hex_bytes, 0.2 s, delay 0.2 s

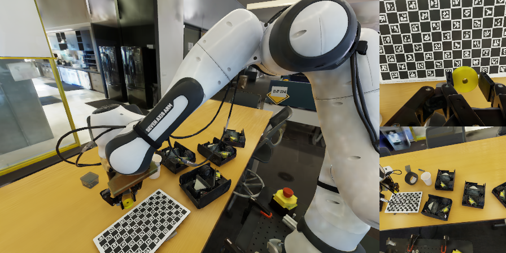R -202 477 379, 4 100 -1, -69 2 -72, 36. Camera 603, 2 42 91, 100 -4 0

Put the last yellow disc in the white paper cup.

7427077BA7FD7DC801FE7
